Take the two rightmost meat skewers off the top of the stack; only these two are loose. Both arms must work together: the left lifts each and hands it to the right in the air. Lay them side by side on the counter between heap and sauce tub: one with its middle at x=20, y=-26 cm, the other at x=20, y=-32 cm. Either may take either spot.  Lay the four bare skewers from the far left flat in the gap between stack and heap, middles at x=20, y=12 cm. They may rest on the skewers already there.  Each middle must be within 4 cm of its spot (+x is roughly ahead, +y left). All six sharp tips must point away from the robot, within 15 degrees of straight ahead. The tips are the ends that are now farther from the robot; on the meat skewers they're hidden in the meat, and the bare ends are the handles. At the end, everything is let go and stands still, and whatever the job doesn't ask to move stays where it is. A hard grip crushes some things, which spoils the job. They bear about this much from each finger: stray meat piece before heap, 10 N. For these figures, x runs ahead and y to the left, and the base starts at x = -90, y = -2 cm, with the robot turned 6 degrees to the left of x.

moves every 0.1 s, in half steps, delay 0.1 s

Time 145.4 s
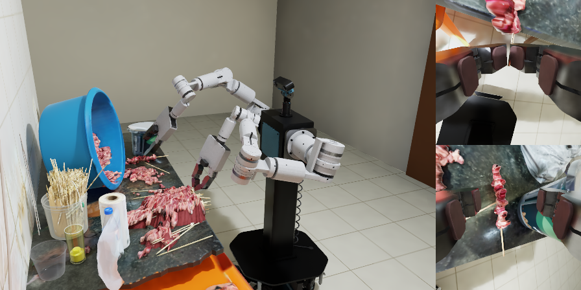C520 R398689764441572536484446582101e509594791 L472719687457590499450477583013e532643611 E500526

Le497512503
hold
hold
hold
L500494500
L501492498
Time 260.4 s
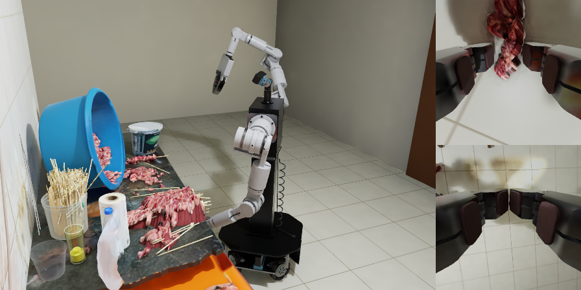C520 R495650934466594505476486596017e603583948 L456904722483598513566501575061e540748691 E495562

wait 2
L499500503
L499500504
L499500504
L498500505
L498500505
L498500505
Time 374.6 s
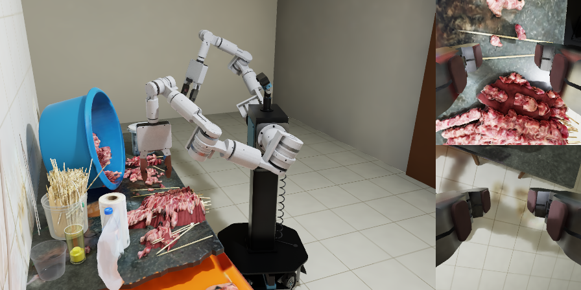C520 R447650860466594493446487583069e546584908 L425695674497599514597500525101e492624626 E500530

hold
R500500500500500500505
hold
hold
hold
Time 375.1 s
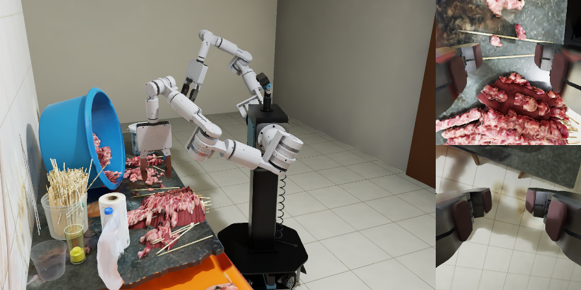C520 R447650860466594493446487583070e546584908 L425695674497599514597500525101e492624626 E500530

hold
hold
hold
hold
hold
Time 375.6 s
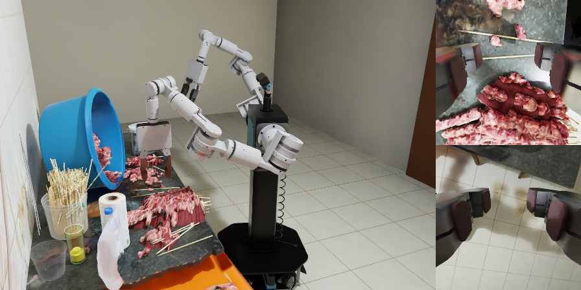C520 R447650860466594493446487583073e546584908 L425695674497599514597500525101e492624626 E500530

hold
hold
R500500500500500500505
hold
hold
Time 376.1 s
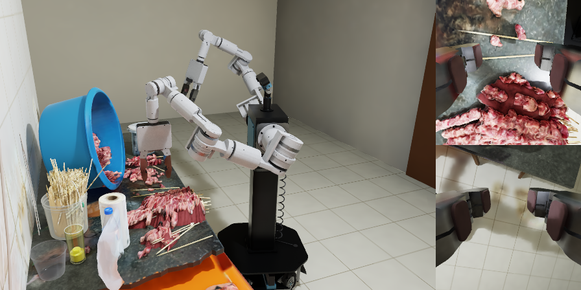C520 R447650860466594493446487583069e546584908 L425695674497599514597500525101e492624626 E500530

hold
R500500500500500500506
hold
hold
hold
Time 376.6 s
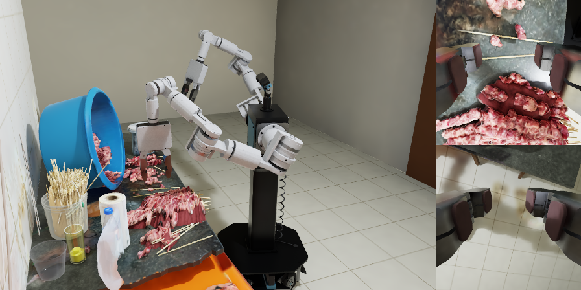C520 R447650860466594493446487583070e546584908 L425695674497599514597500525101e492624626 E500530

hold
hold
hold
R500500500500500500506
hold
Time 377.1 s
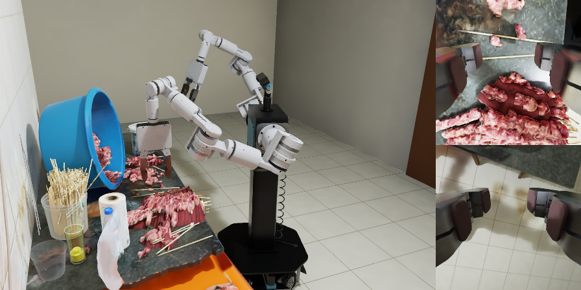C520 R447650860466594493446487583073e546584908 L425695674497599514597500525101e492624626 E500530

hold
hold
hold
hold
hold
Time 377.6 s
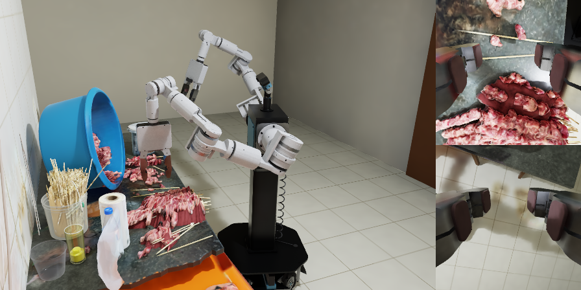C520 R447650860466594493446487583068e546584908 L425695674497599514597500525101e492624626 E500530

hold
hold
hold
hold
R500500500500500500505
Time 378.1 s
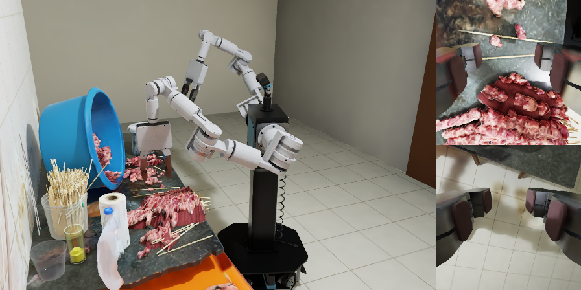C520 R447650860466594493446487583072e546584908 L425695674497599514597500525101e492624626 E500530

hold
hold
hold
R500500500500500500505
hold
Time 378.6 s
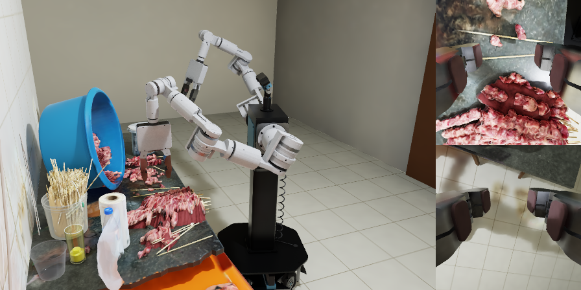C520 R447650860466594493446487583073e546584908 L425695674497599514597500525101e492624626 E500530

hold
hold
R500500500500500500505
hold
hold
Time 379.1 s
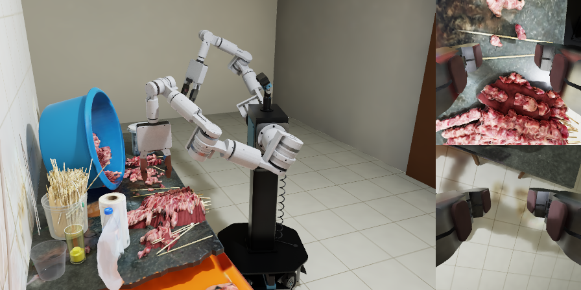C520 R447650860466594493446487583068e546584908 L425695674497599514597500525101e492624626 E500530

hold
hold
L494508498498500502500e501506492
L482526495497500508500e500524470
R500500500500500500505 L472544492499500516500e502546442
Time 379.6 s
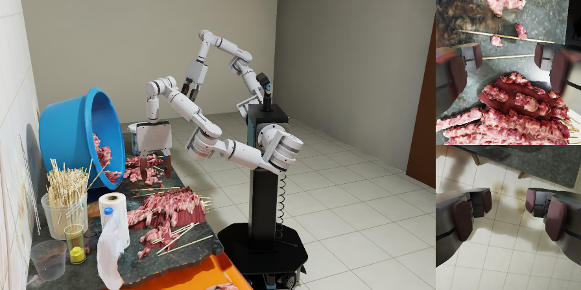C520 R447650860466594493446487583072e546584908 L423696673493599513597503525101e492627623 E500530

L468554492501502520500e505562424
L470548498503502522500e511564427
L478536503505502520500e512554437
R500500500500500500505 L490520503505502512500e511536459
L498508500e505516484
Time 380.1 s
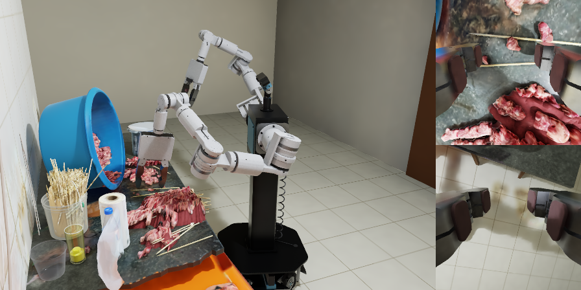C520 R447650860466594493446487583072e546584908 L417706673477596515595519524101e493638609 E500530

hold
hold
R500500500500500500505
hold
hold
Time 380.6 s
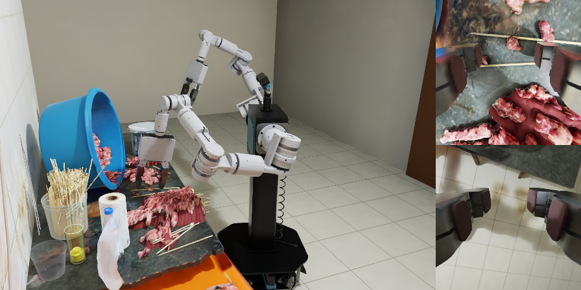C520 R447650860466594493446487583067e546584908 L417706673476596516595519525101e494640607 E500530

hold
hold
hold
hold
R500500500500500500506
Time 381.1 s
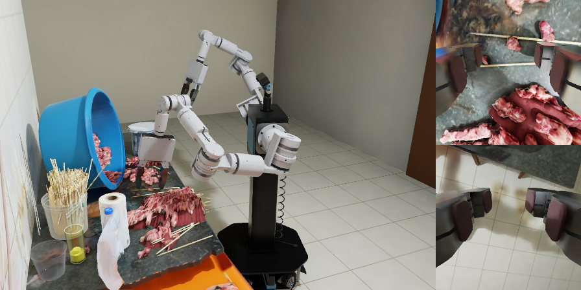C520 R447650860466594493446487583071e546584908 L417706673476596516595519525101e494640607 E500530

hold
hold
hold
R500500500500500500505
hold
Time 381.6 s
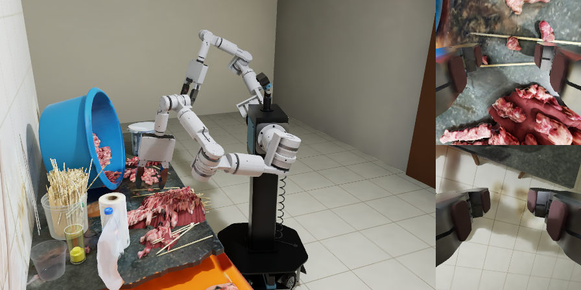C520 R447650860466594493446487583072e546584908 L416706673476596516595519525101e494640607 E500530

hold
hold
hold
hold
hold
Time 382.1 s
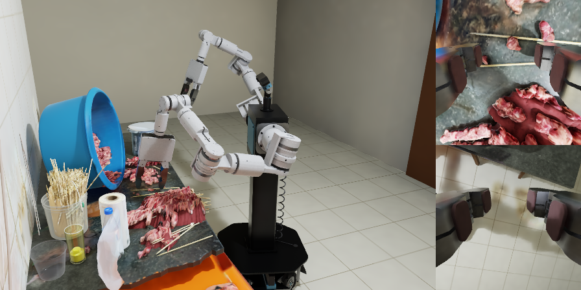C520 R447650860466594493446487583067e546584908 L416706673476596516595519525101e494640607 E500530

R500500500500500500505
hold
hold
hold
R500500500500500500506
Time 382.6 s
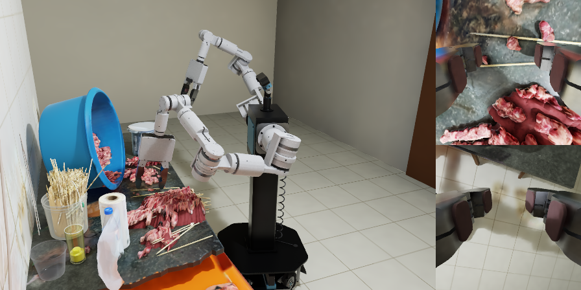C520 R447650860466594493446487583073e546584908 L416706673476596516595519525101e494640607 E500530

hold
hold
hold
hold
hold
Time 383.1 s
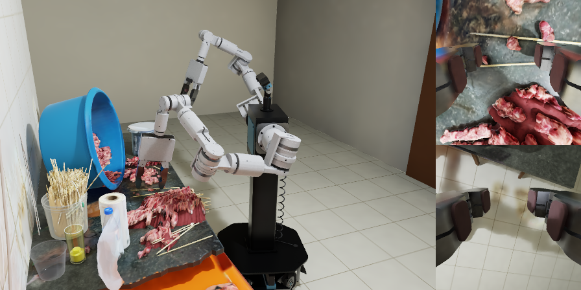C520 R447650860466594493446487583071e546584908 L416706673476596516595519525101e494640607 E500530

hold
R500500500500500500505
hold
hold
hold
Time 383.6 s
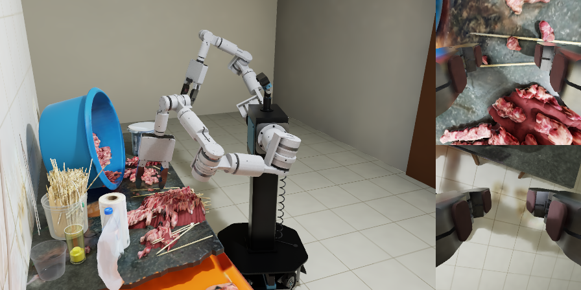C520 R447650860466594493446487583067e546584908 L416706673476596516595519525101e494640607 E500530

R500500500500500500505
hold
hold
hold
R500500500500500500505
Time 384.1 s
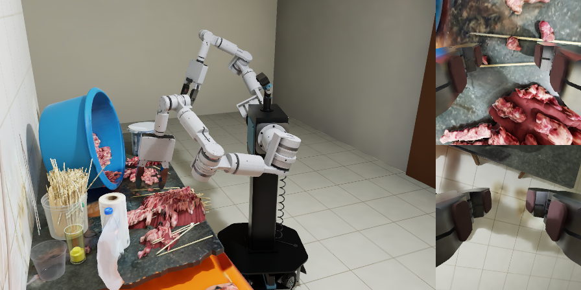C520 R447650860466594493446487583073e546584908 L416706673476596516595519525101e494640607 E500530

hold
hold
hold
hold
hold
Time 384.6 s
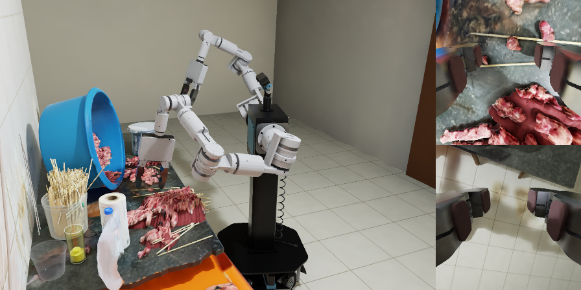C520 R447650860466594493446487583071e546584908 L416706673476596516595519525101e494640607 E500530

hold
R500500500500500500505
hold
hold
hold
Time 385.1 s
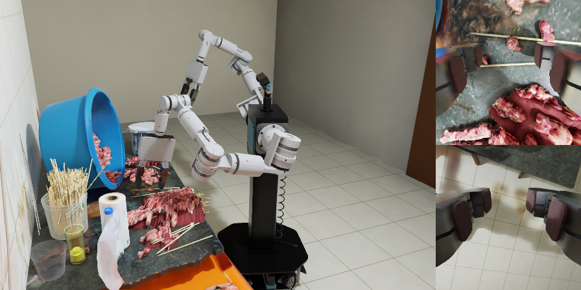C520 R447650860466594493446487583067e546584908 L416706673476596516595519525101e494640607 E500530

R500500500500500500506
hold
hold
hold
hold
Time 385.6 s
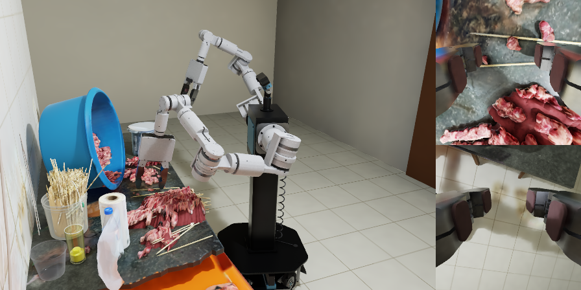C520 R447650860466594493446487583073e546584908 L416706673476596516595519525101e494640607 E500530

hold
hold
hold
hold
hold
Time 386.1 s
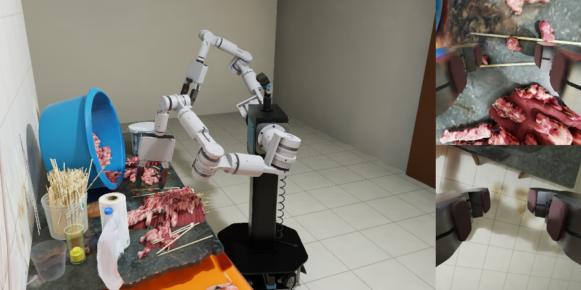C520 R447650860466594492446487583072e546584908 L416706673476596516595519525101e494640607 E500530

hold
hold
hold
hold
hold
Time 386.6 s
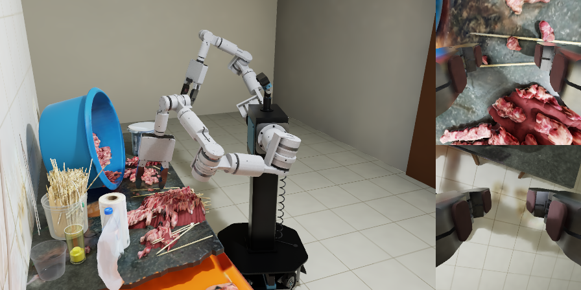C520 R447650860466594492446487583068e546584908 L416706673476596516595519525101e494640607 E500530

R500500500500500500505
hold
hold
hold
hold
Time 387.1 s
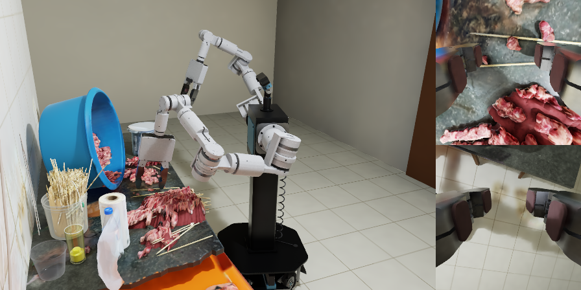C520 R447650860466594492446487583073e546584908 L416706673476596516595519525101e494640607 E500530

hold
hold
R500500500500500500505 L498506502
L498512504
L500514504
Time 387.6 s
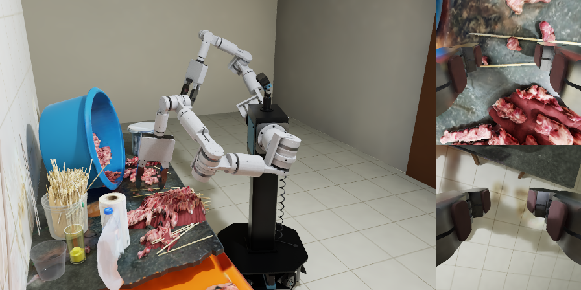C520 R447650860466594492446487583069e546584908 L416707674476596516595519525101e494640607 E500530

L500510502
R500500500500500500506 L500510500
L500510500
L502506496
L504502494
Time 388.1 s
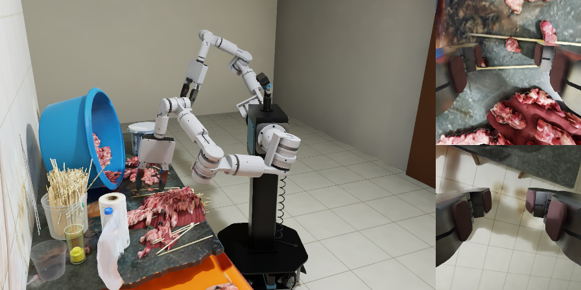C520 R447650860466594492446487583070e546584908 L416710674476596516595519525101e494642607 E500530

L504500494
L504500494
L504500494
R500500500500500500505 L504500494
L502500496
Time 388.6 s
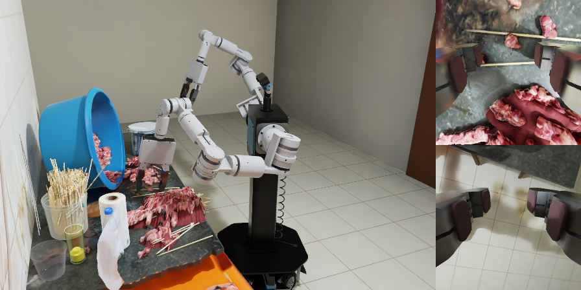C520 R447650860466594493446487583073e546584908 L417710672476596516595520525101e495642605 E500530

L502500496
L502500496
R500500500500500500506 L502500496
L502500496
L504502496
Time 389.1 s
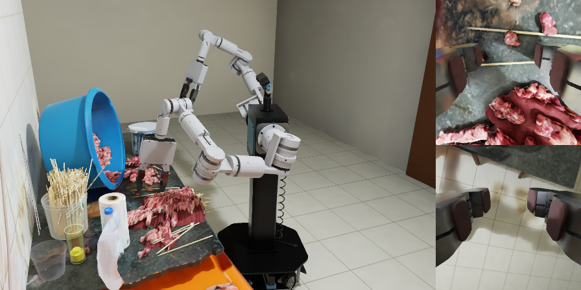C520 R447650860466594493446487583068e546584908 L417710671476596516595520525101e495642604 E500530

L504500496
L502500496
L502500496
L502500496
R500500500500500500505 L502500496
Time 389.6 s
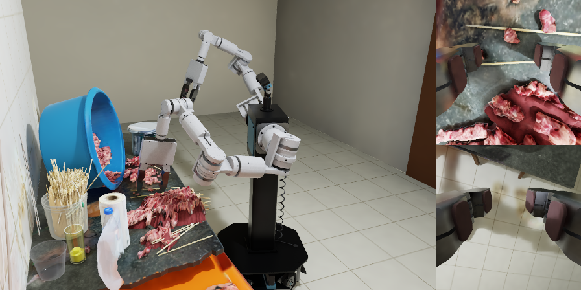C520 R447650860466594493446487583073e546584908 L418710670476596516595520525101e496643603 E500530

hold
hold
hold
R500500500500500500505
hold
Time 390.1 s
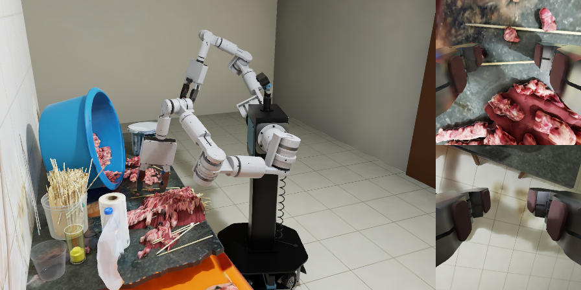C520 R447650860466594493446487583072e546584908 L418710670476596516595520525101e496643603 E500530

hold
hold
hold
hold
hold
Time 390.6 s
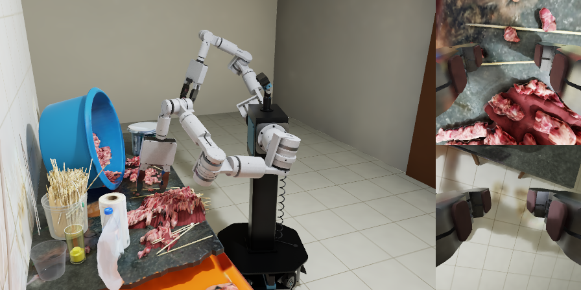C520 R447650860466594492446487583067e546584908 L418710670476596516595520525101e496643603 E500530

R500500500500500500505
hold
hold
hold
R500500500500500500506
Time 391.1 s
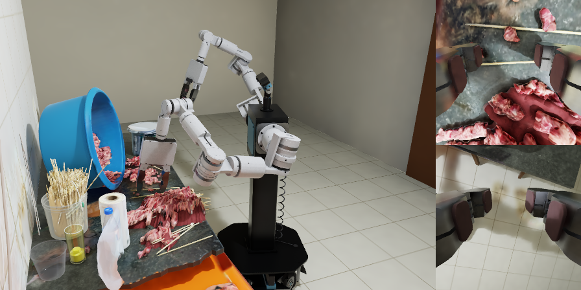C520 R447650860466594492446487583072e546584908 L418710670476596516595520525101e496643603 E500530

hold
hold
hold
hold
hold
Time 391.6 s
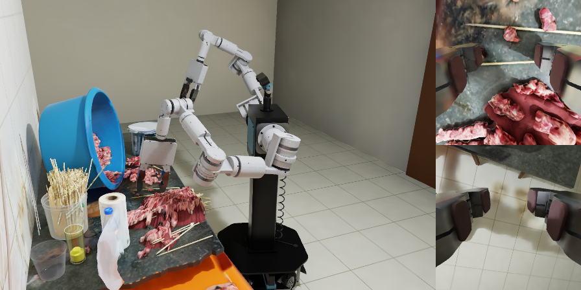C520 R447650860466594492446487583072e546584908 L418710670476596516595520525101e496643603 E500530

hold
hold
hold
hold
hold
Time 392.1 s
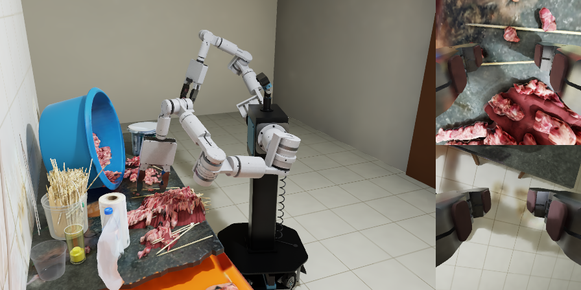C520 R447650860466594492446487583068e546584908 L418710670476596516595520525101e496643603 E500530

R500500500500500500505
hold
hold
hold
R500500500500500500505
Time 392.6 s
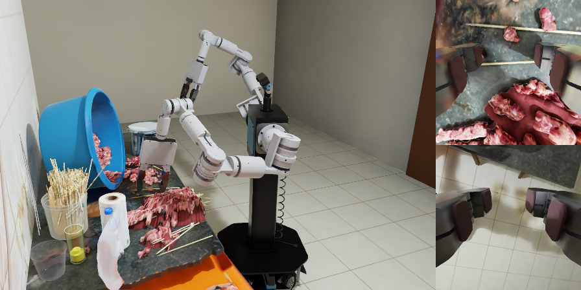C520 R447650860466594492446487583073e546584908 L418710670476596516595520525101e496643603 E500530

hold
hold
hold
hold
hold
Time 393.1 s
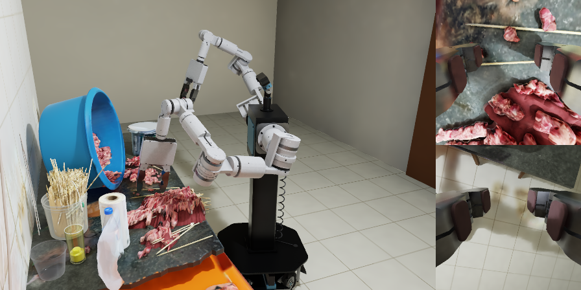C520 R447650860466594492446487583071e546584908 L418710670476596516595520525101e496643603 E500530

hold
R500500500500500500505
hold
hold
hold
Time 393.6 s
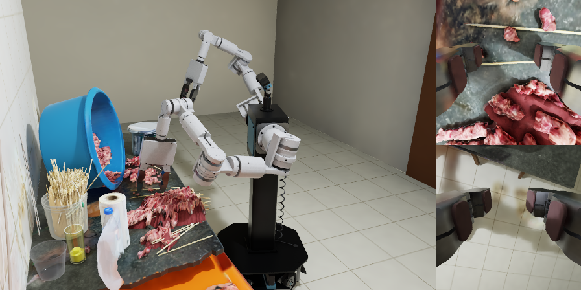C520 R447650860466594492446487583068e546584908 L418710670476596516595520525101e496643603 E500530

R500500500500500500505
hold
hold
hold
R500500500500500500505
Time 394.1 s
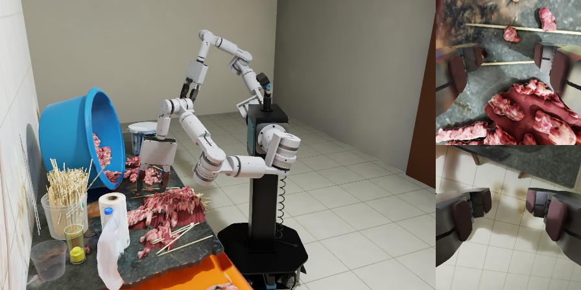C520 R447650860466594492446487583073e546584908 L418710670476596516595520525101e496643603 E500530

hold
hold
hold
hold
hold
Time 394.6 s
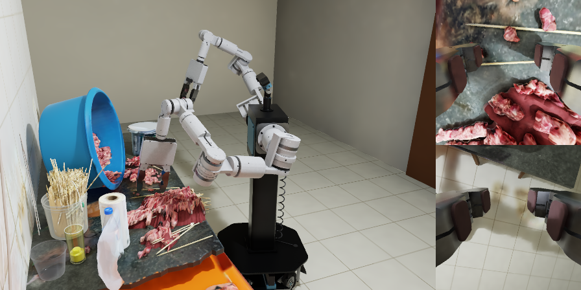C520 R447650860466594492446487583070e546584908 L418710670476596516595520525101e496643603 E500530

hold
R500500500500500500505
hold
hold
hold
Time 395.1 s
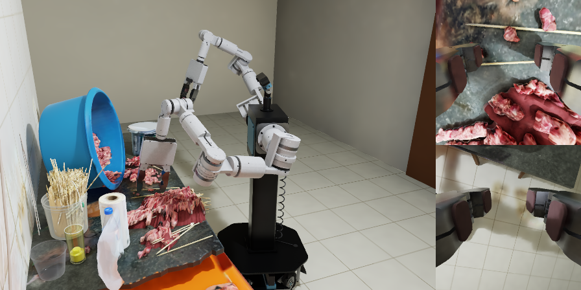C520 R447650860466594492446487583068e546584908 L418710670476596516595520525101e496643603 E500530

R500502500500500500505
hold
hold
hold
R500500500500500500505
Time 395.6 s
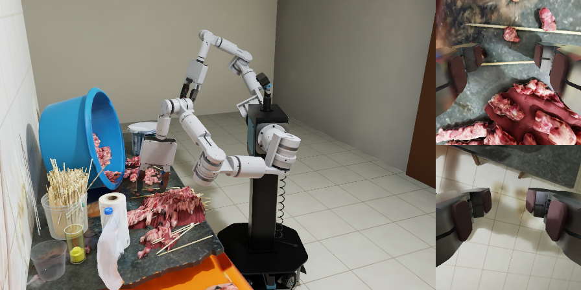C520 R447650860466594492446487583072e546584908 L418710670476596516595520525101e496643603 E500530

hold
hold
hold
hold
L500490504
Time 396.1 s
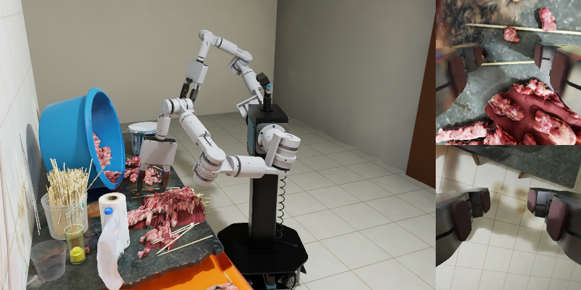C520 R447650860466594492446487583071e546584908 L418710670476596516595520525101e495642604 E500530

L499478508500500498500
R500500500500500500505 L497474508
L501482516500502494500
L506492524499504492500
L508494529499504492500
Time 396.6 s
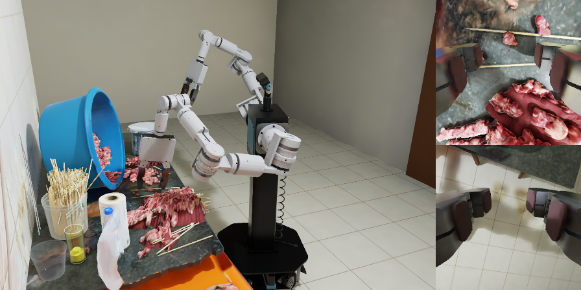C520 R447650860466594492446487583067e546584908 L419706673480597516596516524101e494639609 E500530

R500500500500500500506 L508494527499504492500
L507494522498502494500
L507494522498504494500
L505496514
L503500514500500496500
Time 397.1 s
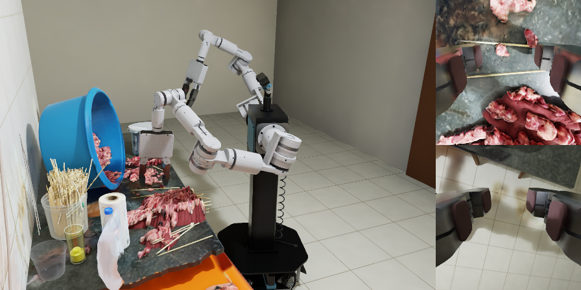C520 R447650860466594492446487583073e546584908 L421705679487598515597510520101e491635617 E500530

L503504514500502496500
L503504516498502496500
R500500500500500500505 L503502514498502496500
L503502514
L503502512500502496500
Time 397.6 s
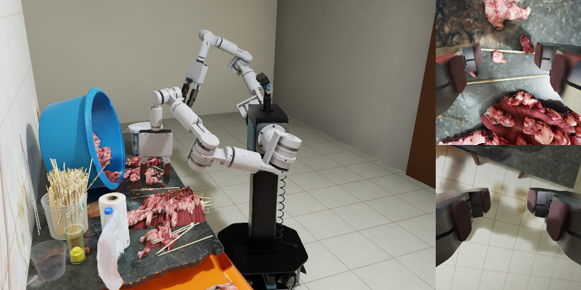C520 R447650860466594493446487583069e546584908 L422706682490598515598507519101e489634623 E500530

L503502510
R500500500500500500505 L501502510498500496500
L501502508
L501502508
L502502506500502498500
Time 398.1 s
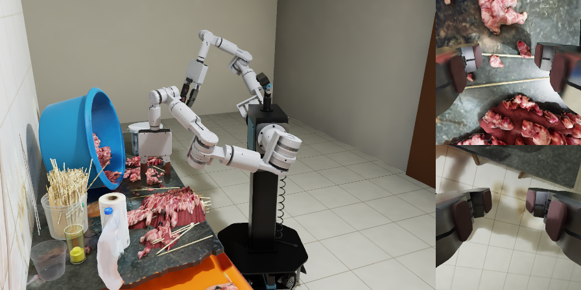C520 R447650860466594493446487583067e546584908 L422706684493599514598504518101e488633627 E500530

R500500500500500500506 L502502506
L502502506
L502500504
L500500504500500498500
L500502504
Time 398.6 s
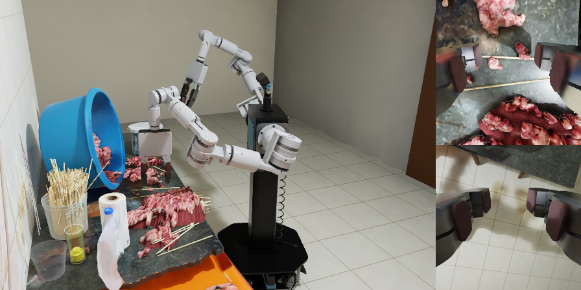C520 R447650860466594492446487583073e546584908 L423707685495599514598503517101e488633628 E500530

L502502506
L502500506500502498500
R500500500500500500505 L502500504
L502502504
L502502506498500498500
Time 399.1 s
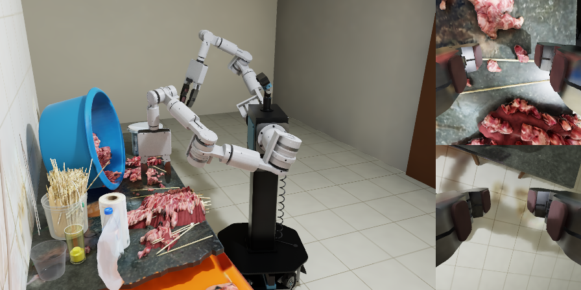C520 R447650860466594492446487583068e546584908 L423707686496599514599502517101e487633631 E500530

L500500506e497496518
R500500500500500500505 L500500504
hold
hold
hold
